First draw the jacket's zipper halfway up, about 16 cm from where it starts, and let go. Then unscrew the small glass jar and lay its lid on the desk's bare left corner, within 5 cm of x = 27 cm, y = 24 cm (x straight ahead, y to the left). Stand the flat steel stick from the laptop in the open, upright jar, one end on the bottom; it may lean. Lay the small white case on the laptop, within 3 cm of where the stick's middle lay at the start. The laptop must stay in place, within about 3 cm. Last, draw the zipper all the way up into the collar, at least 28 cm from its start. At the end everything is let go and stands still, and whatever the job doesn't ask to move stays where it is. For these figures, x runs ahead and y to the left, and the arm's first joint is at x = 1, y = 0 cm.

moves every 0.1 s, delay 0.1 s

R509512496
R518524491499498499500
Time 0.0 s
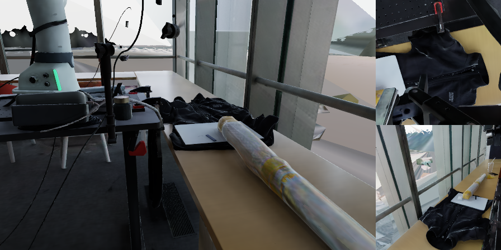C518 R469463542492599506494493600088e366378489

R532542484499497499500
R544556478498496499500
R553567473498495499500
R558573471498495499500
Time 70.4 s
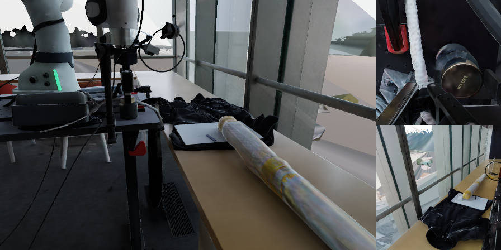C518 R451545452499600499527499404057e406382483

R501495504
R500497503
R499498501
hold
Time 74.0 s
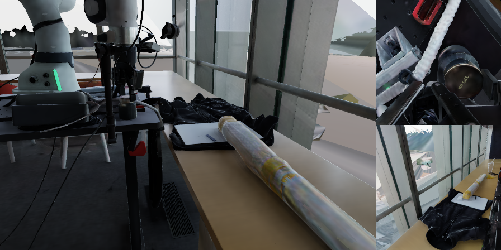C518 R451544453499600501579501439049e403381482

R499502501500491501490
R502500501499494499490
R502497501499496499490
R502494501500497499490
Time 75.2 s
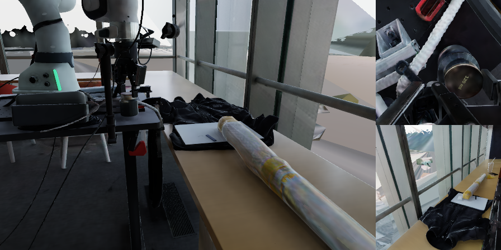C518 R452540453501600499585499448049e399380481

R497497503
R497497503
R498497503
R499498502
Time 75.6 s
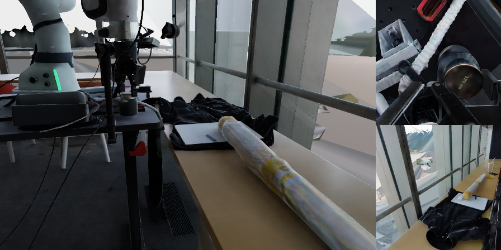C518 R452540453500600500585500447049e398380481

R500498502
hold
hold
hold
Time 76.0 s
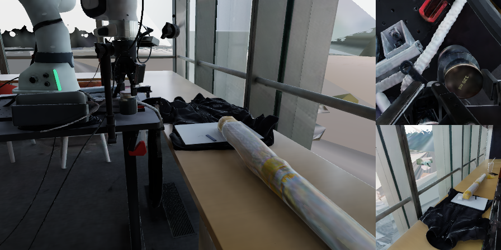C518 R452539453500600501585500447049e396379481

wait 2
R500503500499513501490
R501505500499526501490
R500507500500541501490
R501510500500550500490
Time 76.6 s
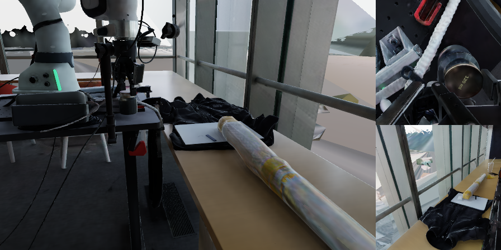C518 R451539454500600500576500435049e396379481

R501512500500550500490
R502514500500547500490
R504514500499532500490
R505514499498518500490
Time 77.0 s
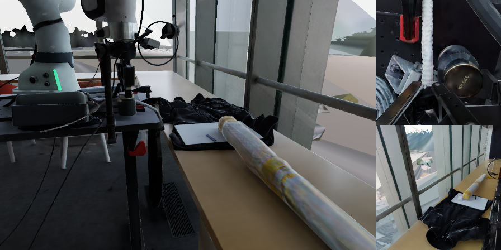C518 R450541454500600502537502407049e398380481

R506512498498509500490
R507510498498504500490
R504510499
R501511500499502501490
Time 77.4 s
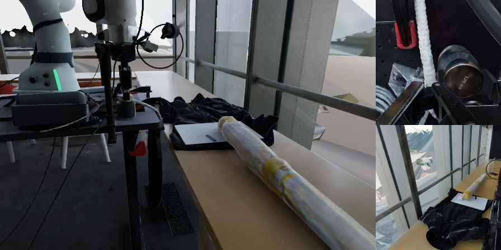C518 R449543454499600502527502404049e401380482

R498512502499501502490
R495514502
R493515503500501503490
R491516504500500503490
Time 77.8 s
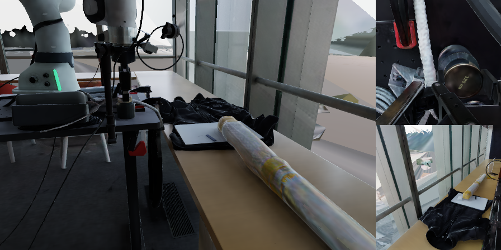C518 R449543454498600502526502403049e402381482

R490517505500499504490
R488518505500499504490
R488518505500498504490
R488518505500498505490
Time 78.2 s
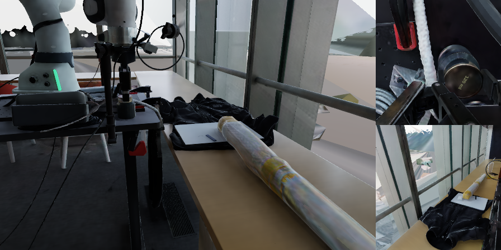C518 R449543455499600502524502403049e402381482

R488518504500498505490
R487518504500498505490
R488518504500498505490
R488518504500498505490
R488518504500498505490
R488518504500498505490
R488518504500498505490
R488518504500498505490
R488518504500498505490
R488518504500498505490
R488518504500498505490
R487521504500498505490
R487521504500498505490
R487521504500498505490
R487521504500498505490
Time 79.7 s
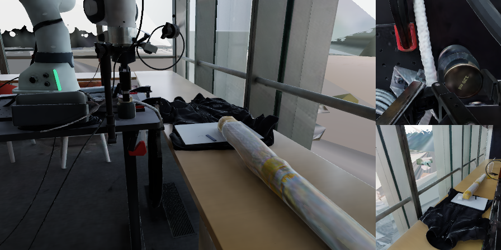C518 R449543455499600502524502403049e402381482

R487521504500497505490
R487521504500497505490
R487521504500497505490
R487521504499497505490
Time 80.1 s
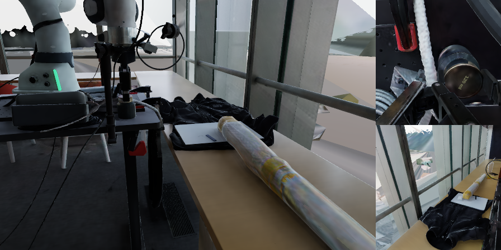C518 R449544455499600502524503403049e402381482

R486537504499497505490
R486539504499497505490
R485539503499497506490
R483539503499497508490e551522493
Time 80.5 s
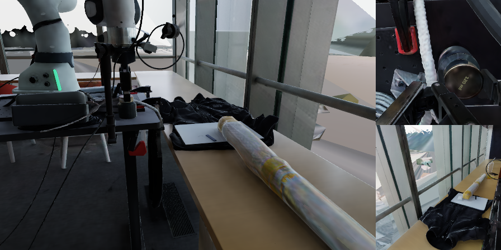C518 R450544455502600503524502403049e403381482

R483542503499497508490e555524491
R483540503499497509490
R482537502499497509490
R482534502499497509490
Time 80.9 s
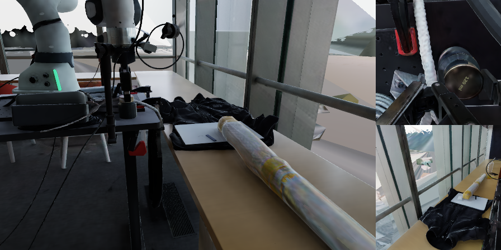C518 R450544455503600503524502403049e403381482

R482533502499497509490
R482532502499497509490
R482531502499490509490
R482531502499483509490
R482531502500474509490
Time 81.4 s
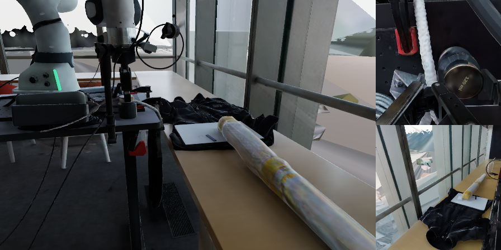C518 R450544455503600503525502403049e403381482

R482531502500468508490
R481531501500465508490
R480534501500462508490e541517490
R480536501501457507490e544519487
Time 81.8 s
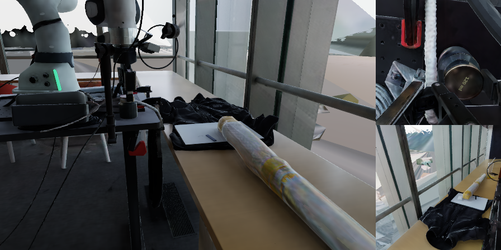C518 R451544456502600502543501410049e404381482

R479540501501455507490e548521484
R479541501501455507490e549522484
R480541500500466507490e547521484
R479543500500474508490e547521485
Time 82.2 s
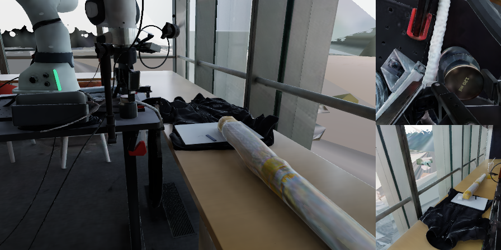C518 R451544456501600502560501420049e404381482

R480546500500475507490e547521485
R500500500500500500490
R500500500500500500490
R502496499500503499490
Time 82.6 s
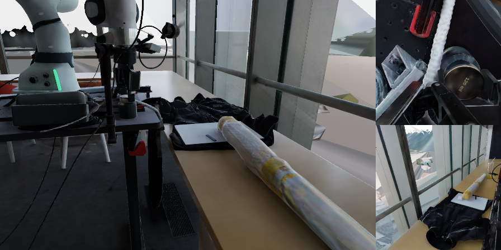C518 R451544456501600502563501422049e403381482

R502496499500503499490
R501497499
hold
hold
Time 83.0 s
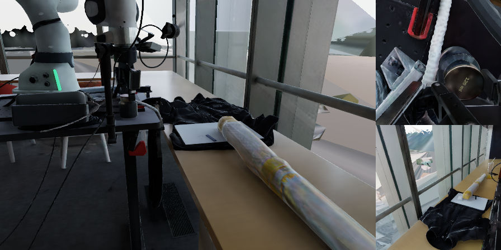C518 R451544456501600502561501421049e403381482

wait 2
R500497500499498501490
R500495500498495502490
R500492500498492501490
R500490501499491501490
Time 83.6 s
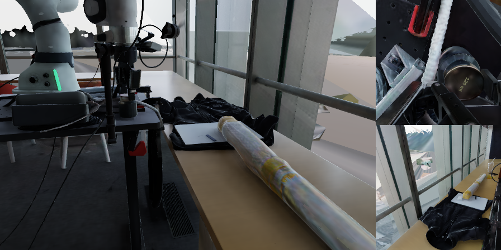C518 R451543455500600501564501423049e401381482

R501490501500492500490
R501491502500494500490
R501494501500496499490
R500497501500497500490
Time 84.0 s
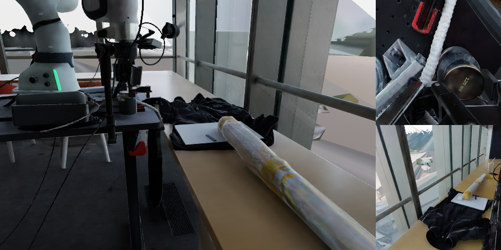C518 R451540456499600500568501427049e398380482

hold
hold
hold
hold
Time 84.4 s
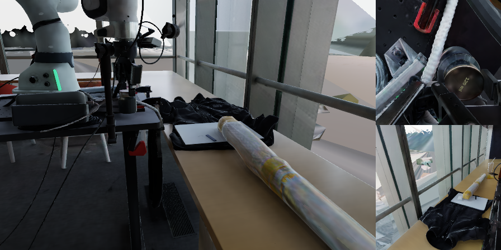C518 R451540456499600500569501428049e397379482

R501502498500506500490
R500503496500513500490
R500506495500524500490
R501508494500533500490
R501511495500532500490
